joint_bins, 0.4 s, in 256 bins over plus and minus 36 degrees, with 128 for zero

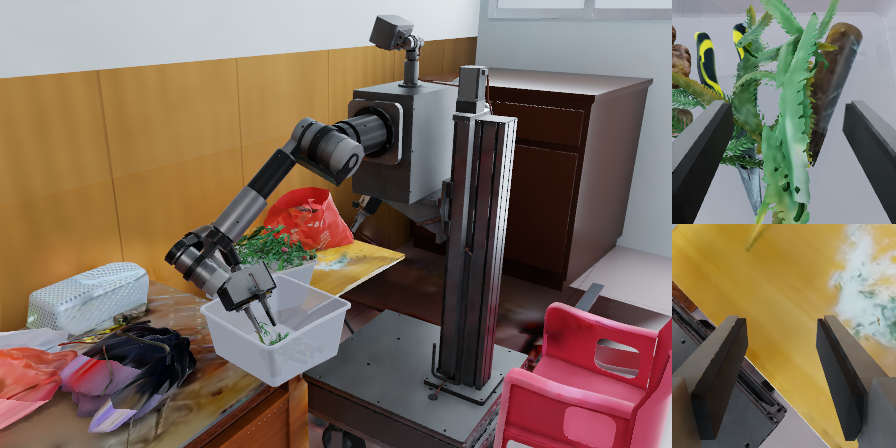R joints 126 -38 -140 -120 63 64 15, 336 -230 145, 29 48 -83, 66 -73 -19, 27. L joints -108 -42 154 -116 -69 103 123, 175 425 99, -64 7 -77, 11 99 0, 44. Camera -795 1445 896, 55 -76 -34, -81 -59 0

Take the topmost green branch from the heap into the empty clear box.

128 128 128 128 128 128 128 85 105 113 101 130 100 168 119 138
